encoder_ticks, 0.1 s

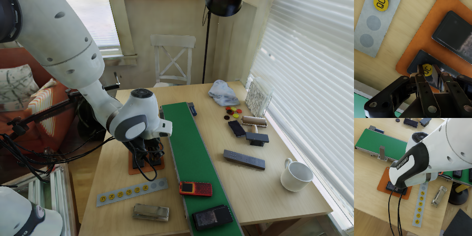R joints 10 21 0 -145 -4 166 2, 441 81 33, 0 -1 -100, -21 98 -1, 21. Camera 303 -359 679, 38 63 -68, 85 -53 -2
2159,2287,2048,393,2008,3938,2076,21

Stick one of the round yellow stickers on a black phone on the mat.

2155,2297,2052,400,2006,3941,2077,33
